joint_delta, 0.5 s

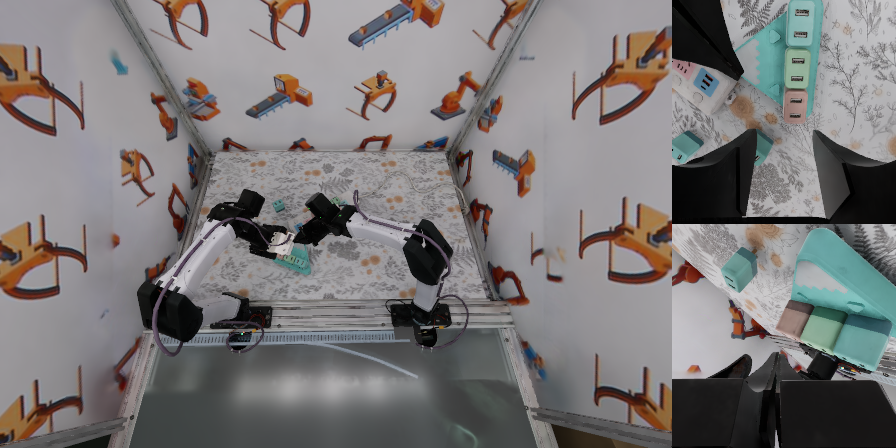R joints 53 105 77 -25 -14 102, 234 117 126, 16 61 -78, -66 -52 -54, 0. L joints -19 70 60 -70 26 92, 203 190 141, 1 -49 -87, -93 32 -19, 51. Camera -160 -4 943, 48 -2 -87, -2 -100 1

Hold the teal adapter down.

L488498472497509527499
